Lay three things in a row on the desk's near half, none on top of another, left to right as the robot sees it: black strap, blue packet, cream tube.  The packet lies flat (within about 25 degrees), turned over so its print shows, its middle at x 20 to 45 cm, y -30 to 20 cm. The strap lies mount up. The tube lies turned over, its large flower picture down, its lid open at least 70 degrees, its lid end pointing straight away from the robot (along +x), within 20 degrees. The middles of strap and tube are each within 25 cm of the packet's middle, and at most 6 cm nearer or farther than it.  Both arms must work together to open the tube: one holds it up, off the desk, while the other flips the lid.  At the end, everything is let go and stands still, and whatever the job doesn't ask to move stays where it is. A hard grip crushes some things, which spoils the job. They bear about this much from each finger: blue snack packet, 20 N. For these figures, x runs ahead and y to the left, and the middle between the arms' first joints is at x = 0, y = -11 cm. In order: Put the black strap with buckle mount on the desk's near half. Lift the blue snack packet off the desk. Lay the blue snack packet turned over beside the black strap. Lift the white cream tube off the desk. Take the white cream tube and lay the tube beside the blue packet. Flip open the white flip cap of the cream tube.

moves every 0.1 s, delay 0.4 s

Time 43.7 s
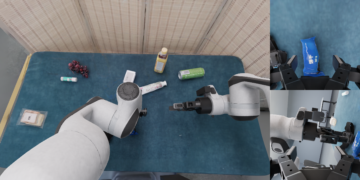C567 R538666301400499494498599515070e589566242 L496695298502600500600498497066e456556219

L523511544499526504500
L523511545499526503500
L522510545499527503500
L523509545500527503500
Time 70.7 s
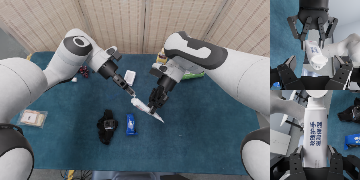C567 R514665296450541424480580556042e571569252 L496652311572537441508411455070e428573247

R501499498 L483490513
R500499497 L473485522
R500500497 L465482530
R500500498 L469486528
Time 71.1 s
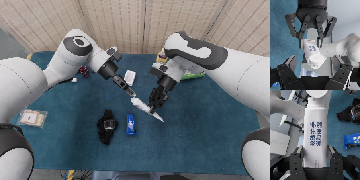C567 R514665297450542424481580557042e571569252 L496652310571536440509411456070e427573247

R501504498500502496490 L471489529
R502507499501503492490 L474493529
R504512498502506485490 L483499524
R505515497504507481490 L490503519
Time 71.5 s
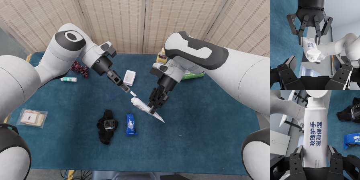C567 R514665296450542424482580557042e571569252 L491648313572537441509411456070e426573246

R506517495505508478490 L496505513
R505517494505509477490 L499506509
R505518493505510476490 L499505508
R506518494506510476490 L500504507
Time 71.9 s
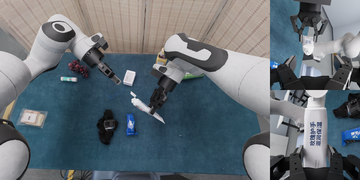C567 R514668296450546427491581557042e570567250 L482643319572538441510411455070e424575248

R507518494506511477490 L500502506
R507518495506512477490 L501501504
R507518495506513478490
R507518496507513478490
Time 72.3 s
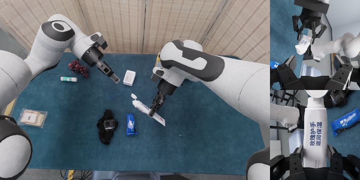C567 R516673295455560434516578560042e567563244 L482644321572537441509411456070e423577250

R507517496507514479490
R507517496508514479490 L499499498
R507517496508515480490 L499500498
R508516496509515481490 L499500498
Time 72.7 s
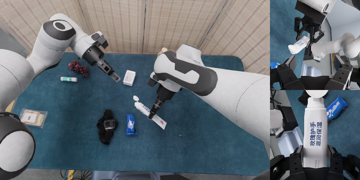C567 R518679294462573443541568560042e564559237 L482645322572536440508411456070e423579252

R507516496509516482490 L499500498
R508516496509516482490 L499499498
R507516496509517482490 L499499498
R506515497510517483490 L499499498
